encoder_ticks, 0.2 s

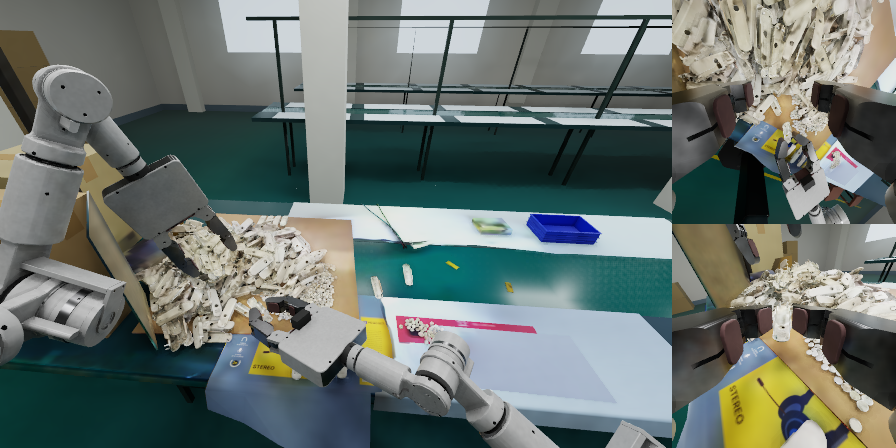R joints 128 -82 -137 -93 37 36 5, 534 193 77, 58 78 -24, 77 -62 -15, 26. L joints -154 -84 111 -90 -41 128 -79, 629 331 172, 22 -20 -95, 57 -77 29, 101. Torso joints 172. Base. Camera 57 -1 662, 83 0 -55, 0 -100 0
3501,1114,489,996,2463,2452,2101,26,301,1088,3315,1019,1576,3499,1146,101,172,0,0,2048

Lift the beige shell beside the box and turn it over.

3429,1073,569,1017,2505,2463,2207,26,301,1088,3315,1019,1576,3499,1146,101,172,0,0,2048
